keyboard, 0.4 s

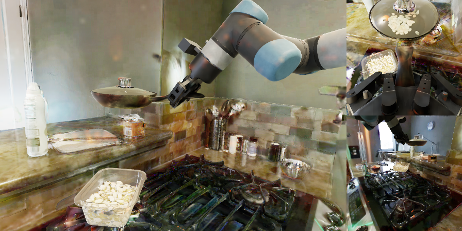R 6 77 585, -57 77 28, 44 0 90, 0. Camera 412, 1 18 98, 100 -5 0

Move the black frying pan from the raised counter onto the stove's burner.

> d90 f39 w39 k1 e1 l4 x1
